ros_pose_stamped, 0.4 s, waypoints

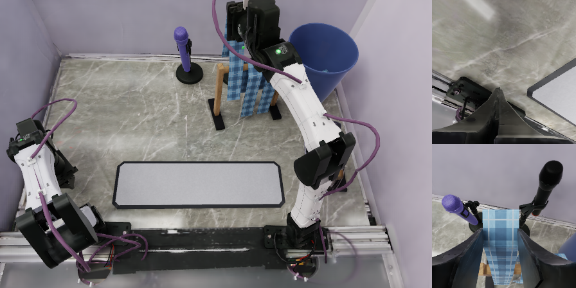R 496 -90 409, 95 23 -19, 25 -97 4, 44. L 125 388 92, 11 11 -99, 70 -72 0, 0. Camera -217 -6 980, 49 -4 -87, 1 -100 6
right_pose: {position: {x: 0.4962, y: -0.0896, z: 0.4089}, orientation: {x: -0.764, y: -0.108, z: -0.633, w: 0.063}}
right_gripper: {position: 0.0439}
left_pose: {position: {x: 0.1250, y: 0.3879, z: 0.0922}, orientation: {x: -0.924, y: -0.375, z: -0.073, w: 0.030}}
left_gripper: {position: 0.0000}

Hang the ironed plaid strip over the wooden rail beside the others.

right_pose: {position: {x: 0.4954, y: -0.0930, z: 0.3717}, orientation: {x: -0.811, y: -0.103, z: -0.572, w: 0.073}}
right_gripper: {position: 0.0284}
left_pose: {position: {x: 0.1248, y: 0.3880, z: 0.0922}, orientation: {x: -0.924, y: -0.374, z: -0.073, w: 0.030}}
